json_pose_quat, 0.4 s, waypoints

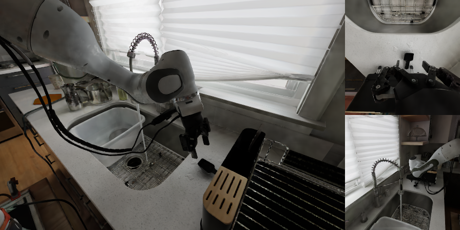R 567 -312 84, 1 -36 -93, 100 2 0, 75. Camera 207 -498 479, 64 57 -52, 66 -76 -2
{"arm": {"position": [0.567, -0.312, 0.084], "rotation": [0.131, 0.687, 0.702, -0.130], "gripper": 0.075}}

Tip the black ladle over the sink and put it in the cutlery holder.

{"arm": {"position": [0.568, -0.317, 0.063], "rotation": [0.130, 0.687, 0.703, -0.130], "gripper": 0.076}}
